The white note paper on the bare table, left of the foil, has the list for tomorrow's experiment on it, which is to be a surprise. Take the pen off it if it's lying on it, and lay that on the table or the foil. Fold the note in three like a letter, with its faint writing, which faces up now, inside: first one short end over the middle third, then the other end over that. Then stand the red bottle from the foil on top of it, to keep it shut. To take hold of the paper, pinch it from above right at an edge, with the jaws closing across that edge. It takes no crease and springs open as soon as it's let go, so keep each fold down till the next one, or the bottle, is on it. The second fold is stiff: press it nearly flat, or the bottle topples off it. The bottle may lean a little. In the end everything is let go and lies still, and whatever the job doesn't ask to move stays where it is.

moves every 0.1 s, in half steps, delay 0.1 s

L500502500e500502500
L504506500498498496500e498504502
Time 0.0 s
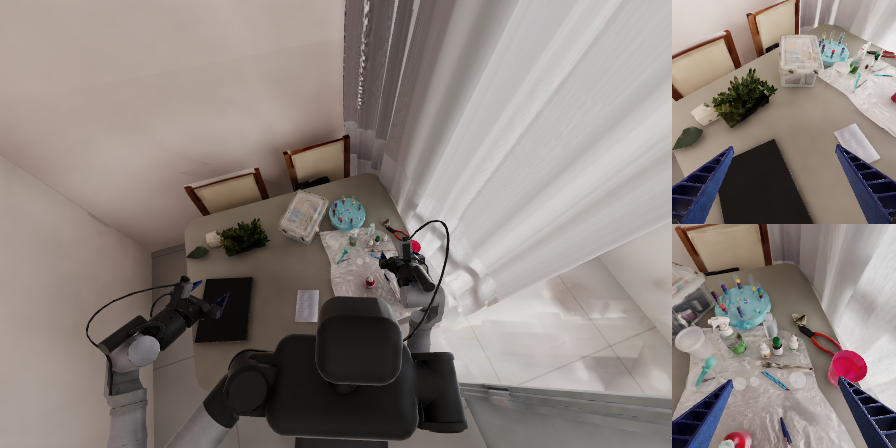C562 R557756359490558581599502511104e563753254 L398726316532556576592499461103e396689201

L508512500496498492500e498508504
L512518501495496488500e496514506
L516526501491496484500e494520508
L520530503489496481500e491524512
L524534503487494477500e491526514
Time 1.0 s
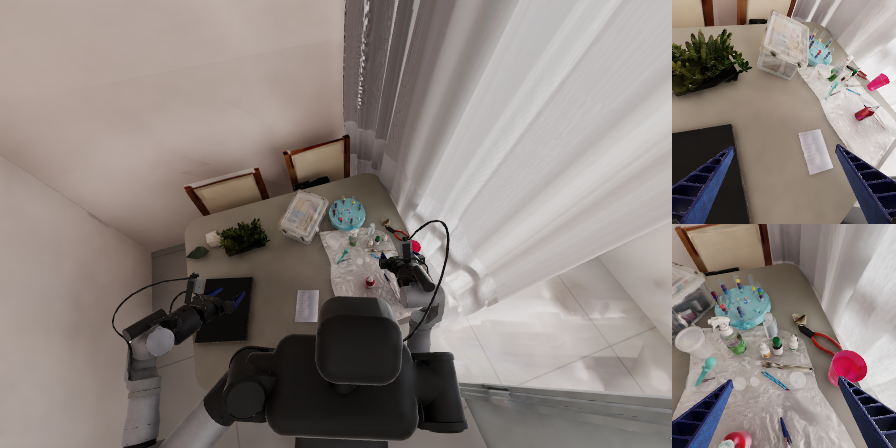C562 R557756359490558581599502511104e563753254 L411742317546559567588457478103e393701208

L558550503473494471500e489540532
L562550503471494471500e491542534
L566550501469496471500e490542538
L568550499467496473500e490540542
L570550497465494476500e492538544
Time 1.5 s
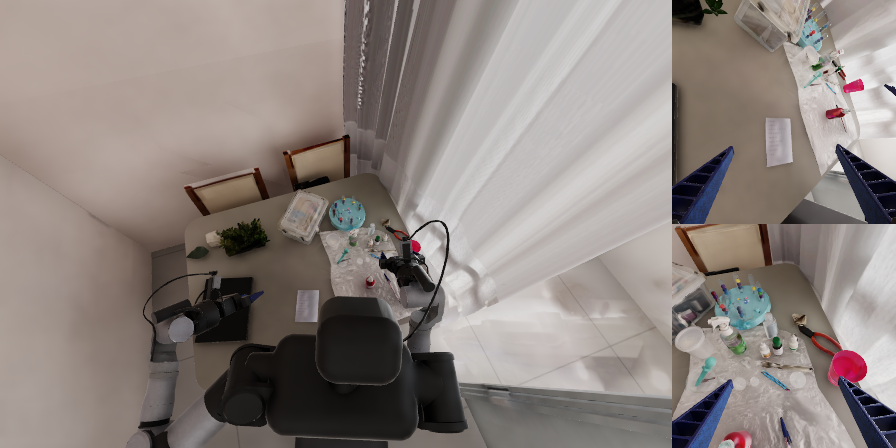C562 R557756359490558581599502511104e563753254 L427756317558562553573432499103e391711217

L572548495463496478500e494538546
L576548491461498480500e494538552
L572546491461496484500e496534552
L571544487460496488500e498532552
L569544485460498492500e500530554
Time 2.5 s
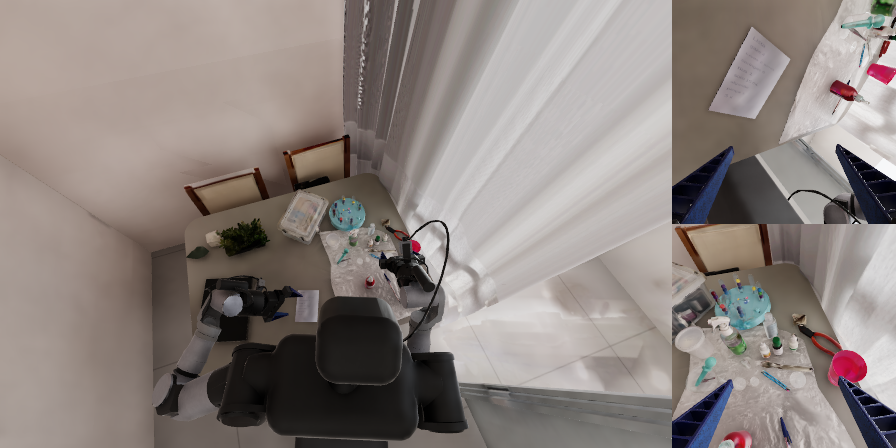C562 R557756359490558581599502511104e563753254 L460779309564576511558442558103e390726243

L535536480469494515500e506512552
L527534479471494517500e506510554
L521530483475494517500e506506552
L515532483477492519500e506504548
L509530486481492521500e508502548
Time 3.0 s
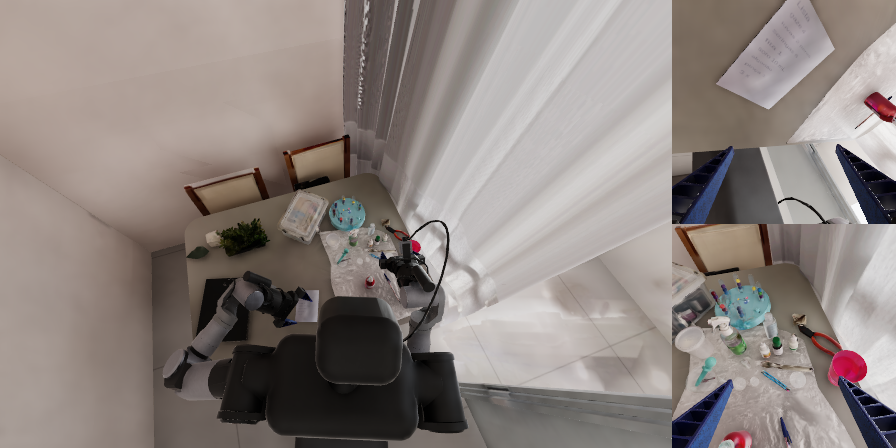C562 R557756359490558581599502511104e563753254 L466788305552585495559468574103e392728256

L505526488483492521500e508500546
L498524492485492521500e508498542
L494524494489492522500e508498538
L492522498491490522500e506496534
L492518498493490520500e507496532
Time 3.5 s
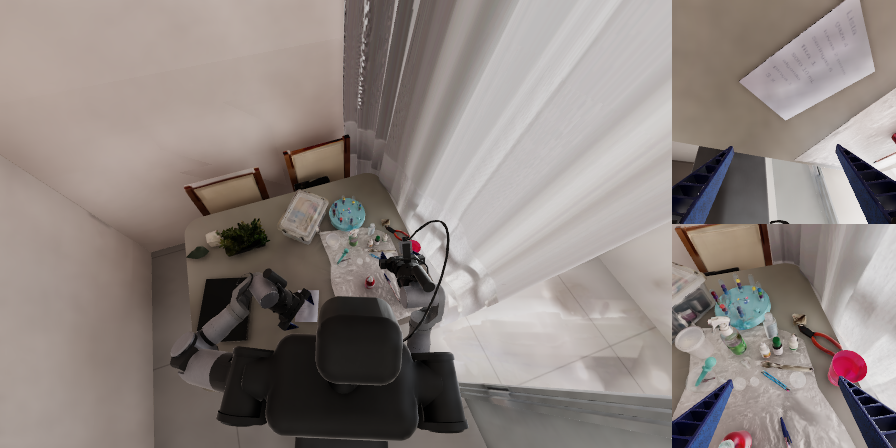C562 R557756359490558581599502511104e563753254 L466794303536593488555489583103e394728266

L490514500495492518500e507496528
L490512500495494516500e505496524
L492510502497494512500e505496520
L492508502500496510500e503496514
L492506502500498508500e501496512
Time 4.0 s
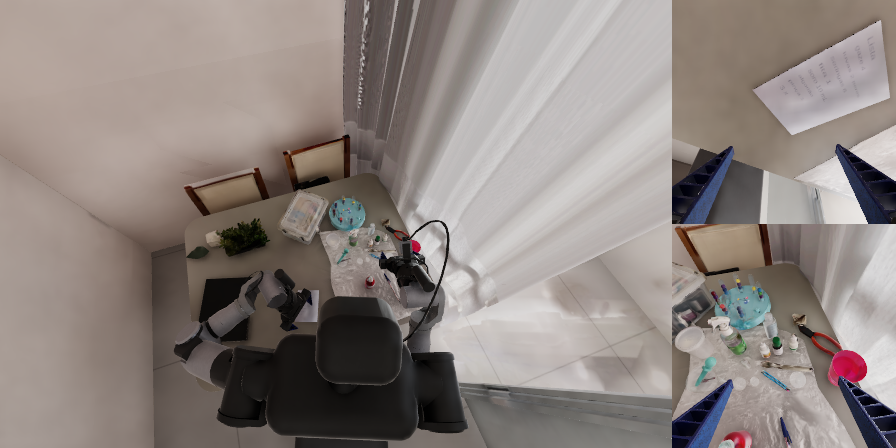C562 R557756359490558581599502511104e563753254 L464797303525596487550499586103e395727272

L494504502e502498508
L496502500e500498504
hold
hold
hold
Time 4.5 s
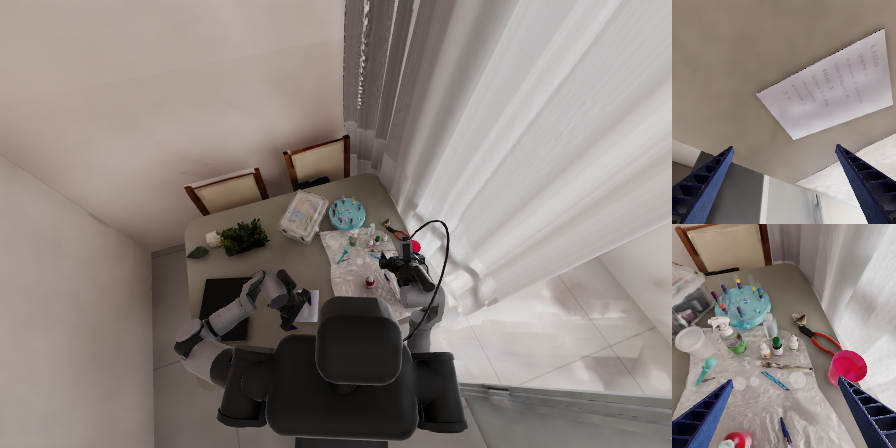C562 R557756359490558581599502511104e564753254 L464797303523596487550500587103e395727273

hold
R484500503500494498500e504500502
R441504511504476496500e514498505
R385512517506452492500e526496509
R342530505507434488500e535492516
R313548482505422488500e543488520
R306574445500418490500e549484520
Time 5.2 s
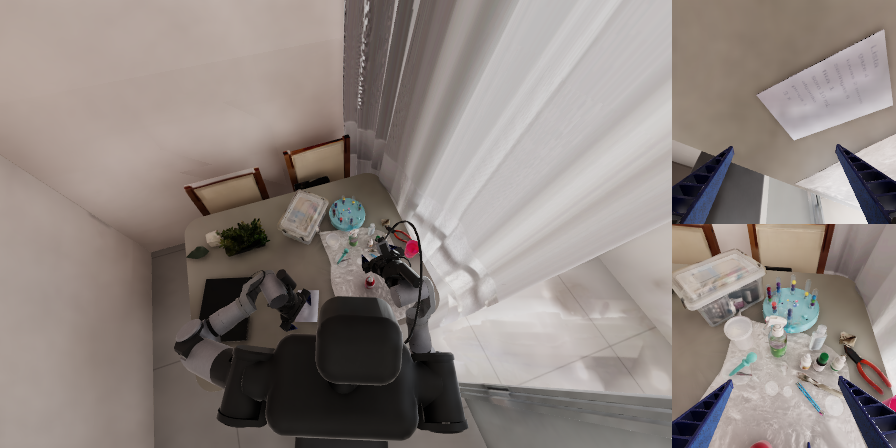C562 R525761359458555572584493555104e571751257 L464797303523596487550500587103e395727273

R324596414498420490500e553482518
R357614388492428492500e553480518
R397620375488438493500e549478516
R437618377486450495500e545478514
R471606393484464495500e540478512
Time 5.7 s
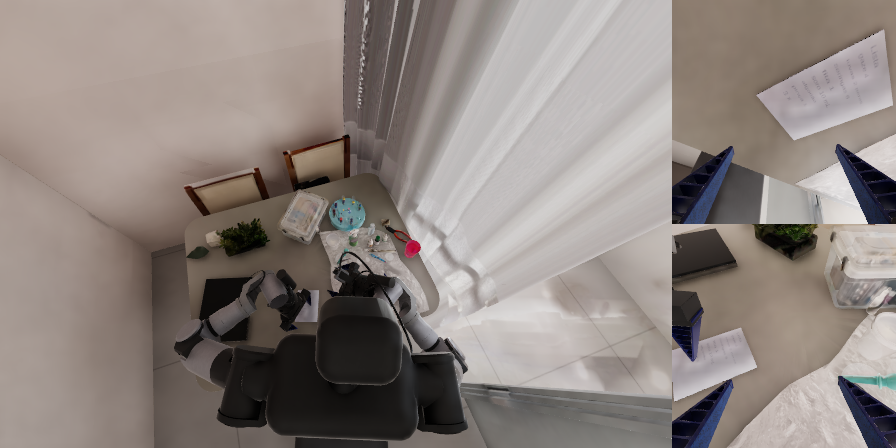C562 R491788332427561531536495593104e583746261 L464797303523596487550500587103e395727273

R492584420488476495500e530484509
R500550452492486496500e518490507
R503522480496494498500e506496502
R500504496
hold
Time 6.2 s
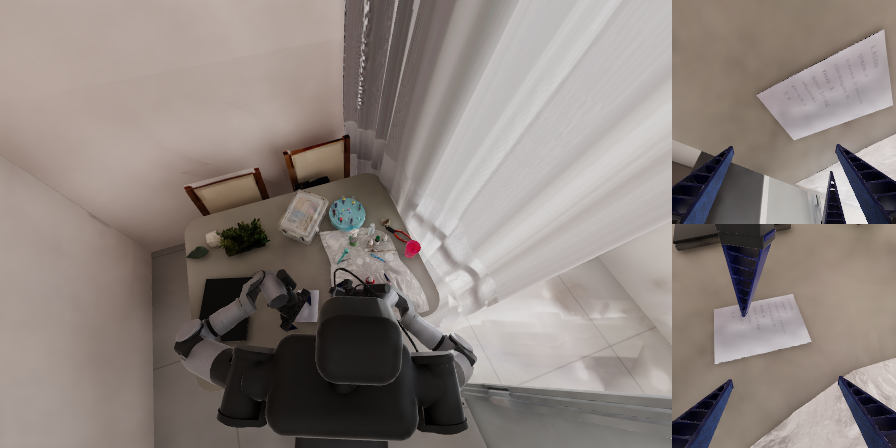C562 R490799320425564518524500597104e588744262 L464797303523596487550500587103e395727273

hold
hold
R494502504500500500460 L500504500500492502460
R486506509500500500460 L500508498500486502460
R479506511500500500460 L504516492498480498460
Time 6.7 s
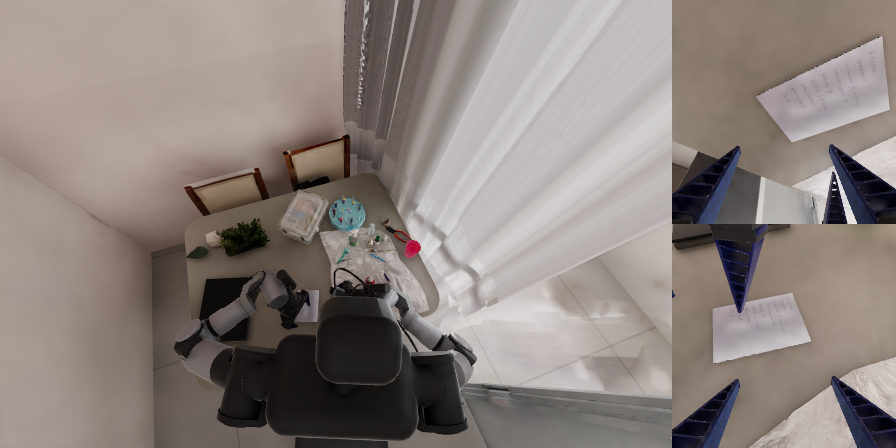C562 R489800321426564518524500597072e587744263 L463798303522597489545500589071e395727271

R479504511500500500460 L506520490498472498460
R477506513500500500460 L504518492500472500468
R475506513500500500460 L504514494500478498484
R475506513500500500473 L504512494500480498500
R481504511500500500490 L504510496500486500500
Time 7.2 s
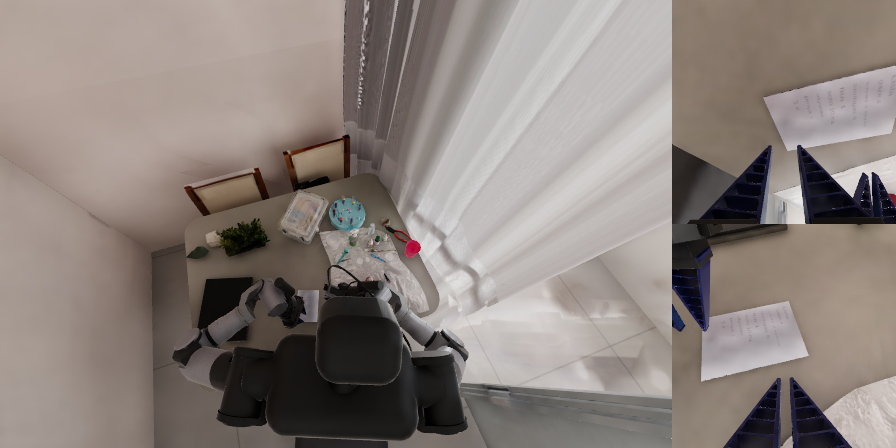C562 R483801324426564519524500597000e581745266 L463803302525597494524500597027e394729265

R479506511 L506508494498486498500
R475506513 L504512494498482498500
R473506515 L502514494500480500500
R481506513 L504508496500486500500
R484506509 L506514496500488498500
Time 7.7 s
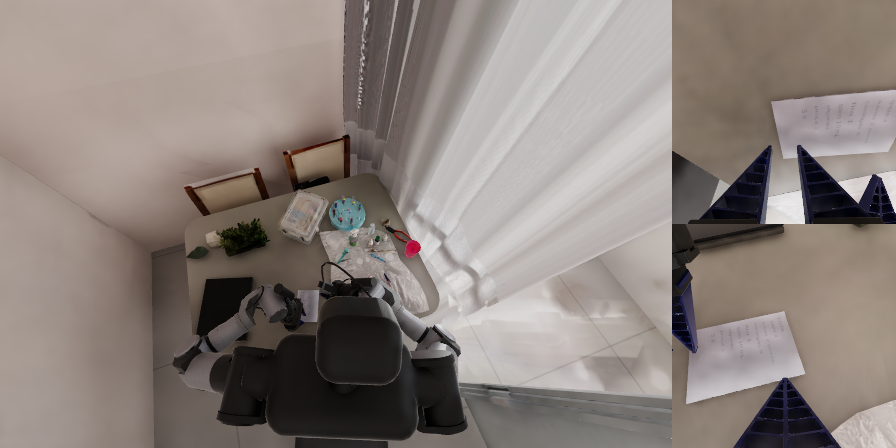C562 R478803328426564519525501597000e576746270 L464805301525597497511500599027e395731261

R482504509 L504522498500484498500
R479504511 L502522494498488500500
R479504513 L502518496
R488504507 L502510496498500498473
R494500502 L500504496500500498473
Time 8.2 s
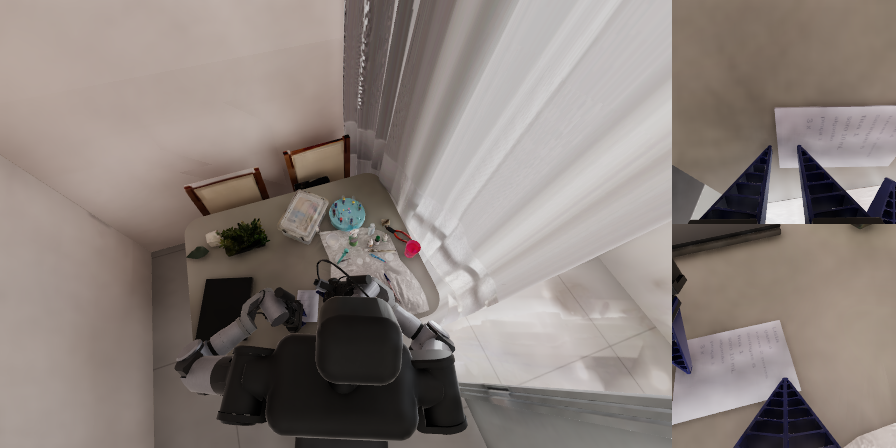C562 R475804330426564519525501597000e573746272 L465809301526597499503500600013e396733258

L500502498500500500487
L500500500500500500492
L500500500500500500492
L500500498498500500492
R498512500 L500490498
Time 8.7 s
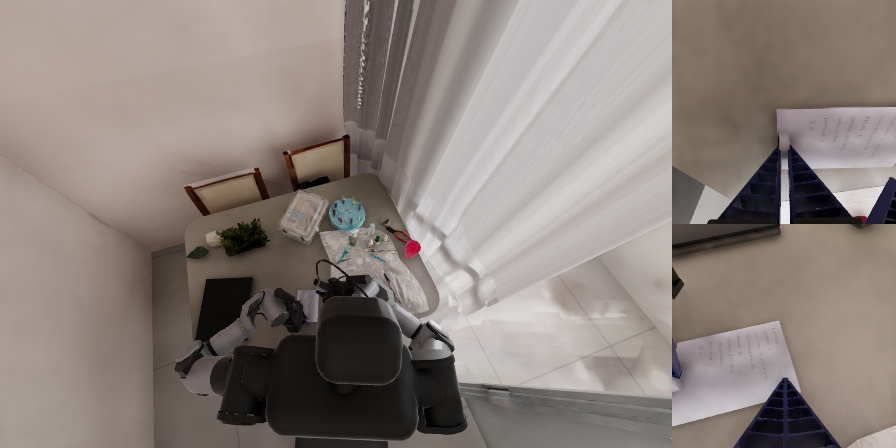C562 R474804330426564519525500597000e572746272 L465810300526597499503500600008e396733258

R498524500 L500478500
R500526498 L500472506
R500520498 L500472510
R500520498e504496508 L501472512
R500518498e504494508 L502474510502502500492
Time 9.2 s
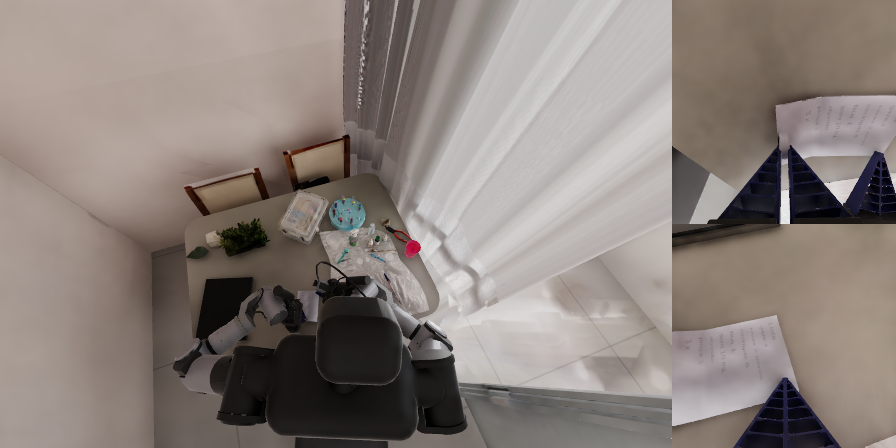C562 R473809330425564519525500597000e571747272 L465804302526597498503501600008e395732260

R504512500 L501478514
R506508500 L501480520
R506508498 L501480524500502500492
R506508498 L501484520
R506508498 L501490524
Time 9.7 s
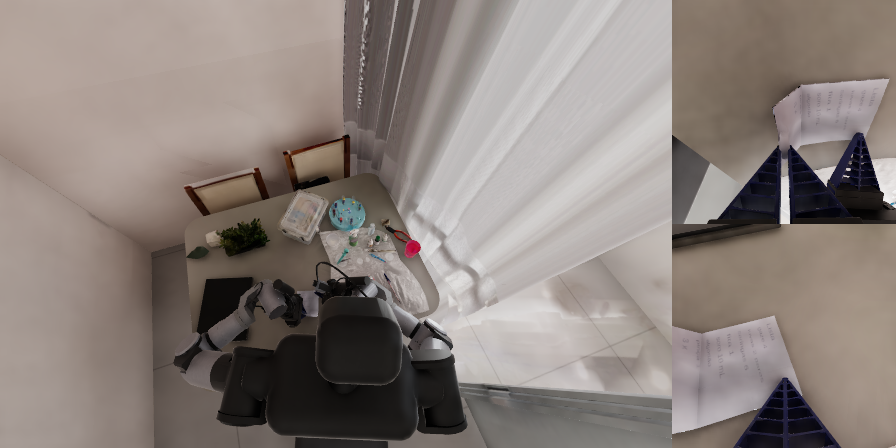C562 R473809330425563519525500597000e571746273 L465799306526597499505500600008e395731264

R506508498 L501494528500502500492
R506508498 L503496530
R506508498 L503496524500502500492
R506508498e510494508 L503502524
R506508498e510494508 L503508526500504500492
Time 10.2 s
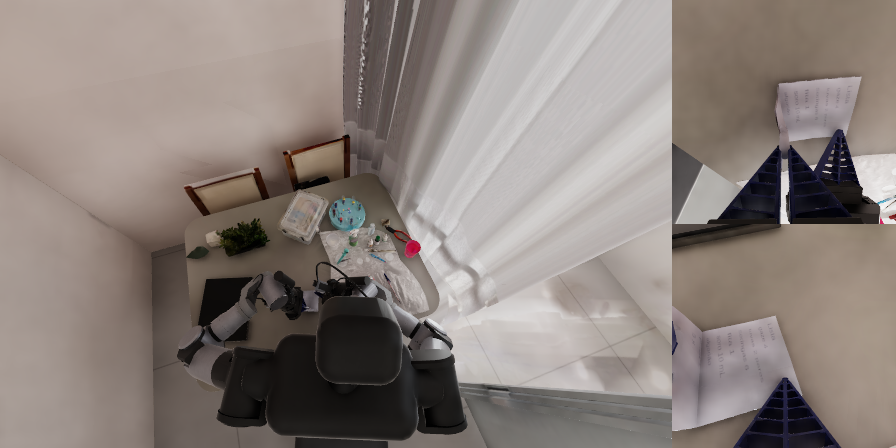C562 R473809330425563519525500597000e571746274 L465798313526597499507500600008e397731269

R506508498 L503510526
R506508498 L503510520
R506508498 L503516518
R506506498 L503522516500502500492
R506506498 L503524516
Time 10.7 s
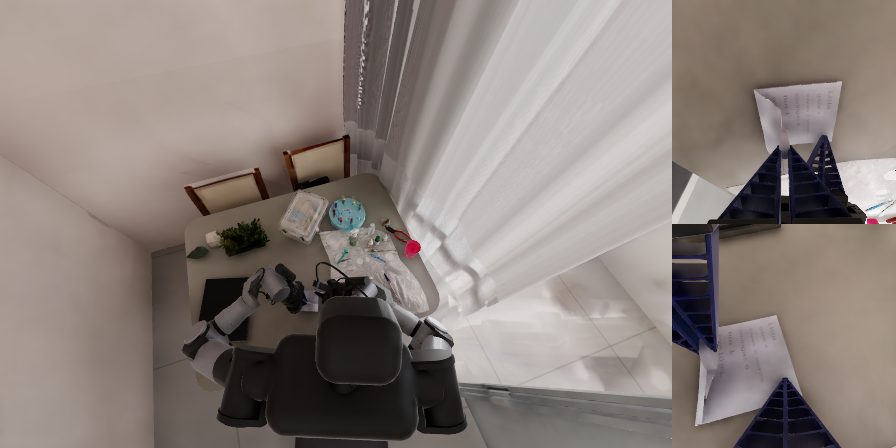C562 R473809330425563519524500597000e572745275 L465802318526597498508500600008e400732273

R506508498 L503518512498502500492
R506500498 L504520508
R506492498 L504524506
R506490498 L502524504
R502480496 L502516502
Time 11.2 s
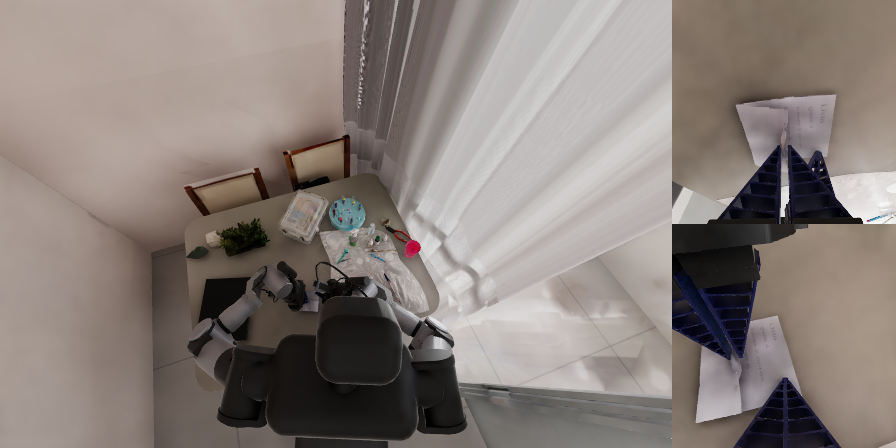C562 R474808330426564518524500597000e573745274 L466807321525597497509501600008e402734274

R498472494 L502512500
R496468494 L502512500
R495480486 L502508500
R493492480 L502504498
R493498474
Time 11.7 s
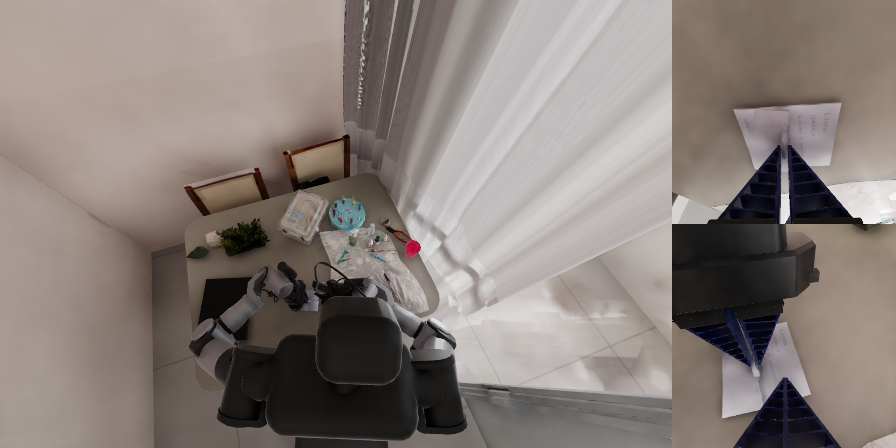C562 R473804327426564519525500597000e574745273 L466809321525597497509500600008e403734274

R491498470
R491496474
R489498475
R489500477
R491500478
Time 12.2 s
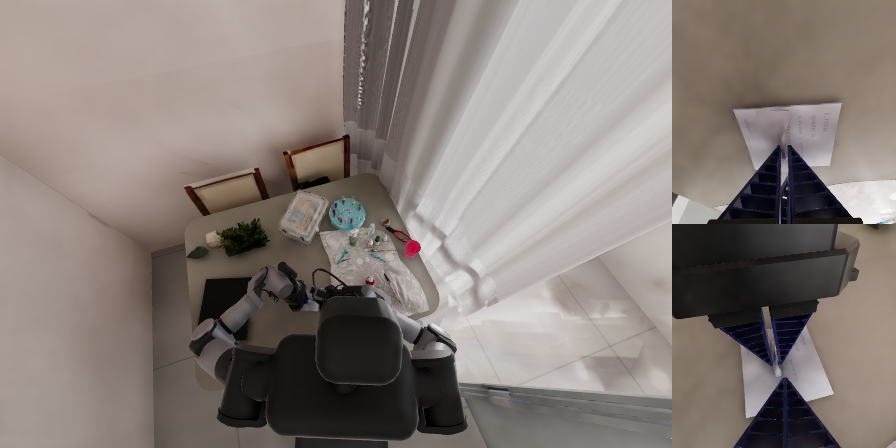C562 R471805321426564519525500597000e574747269 L466809321526597497509500600008e403734274

R493500482e504500494
R493500482
R495500486
R495500488
R495500488
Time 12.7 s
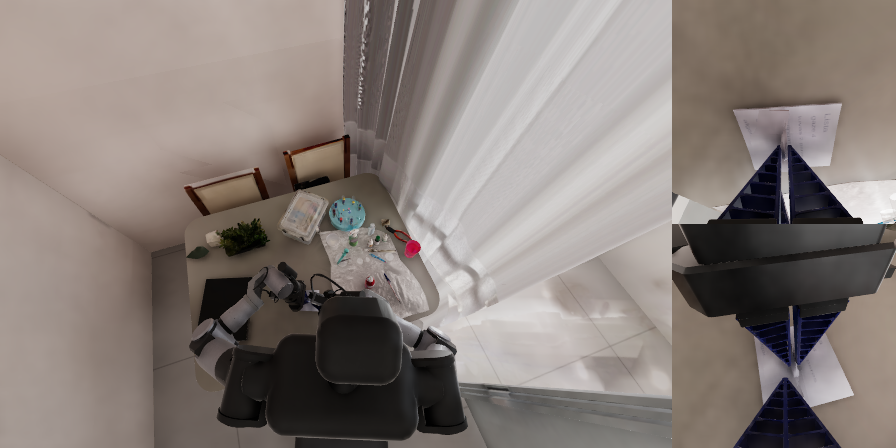C562 R470805317426565519525500597000e574748267 L466809321526597497509500600008e403734274

R494502492
R494504496
R496506496
R498506496
R498506496
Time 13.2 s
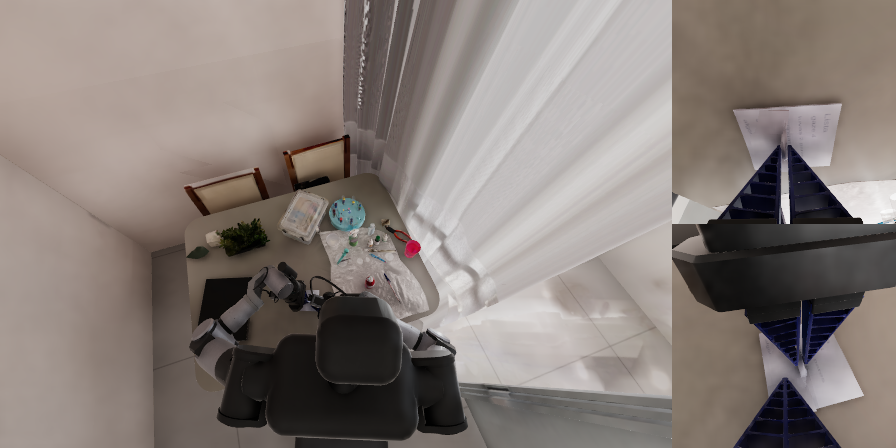C562 R470807315426565519524500597000e574748266 L466809321526597497509500600008e403734274

R496504498
R496504496
R498504498
R498504498
R496504498
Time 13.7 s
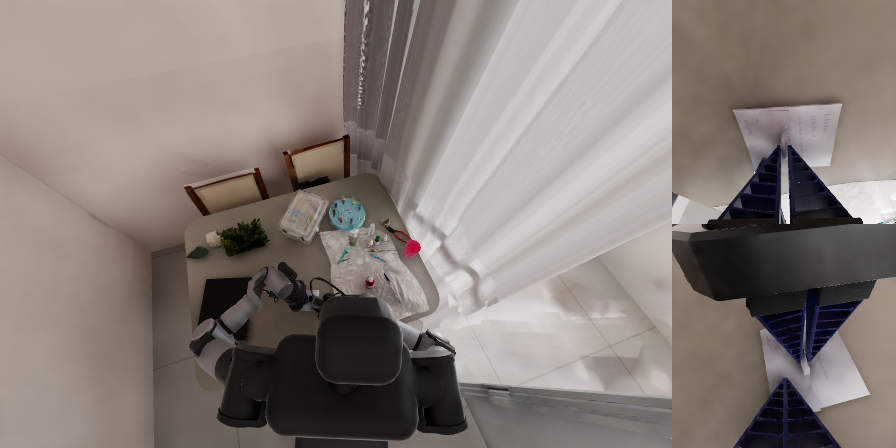C562 R470808315426565519525500597000e574748266 L466809321526597497509500600008e403734274

R496506498
R498506498e504496508
R500508498e504496508
R500508498
R500508498
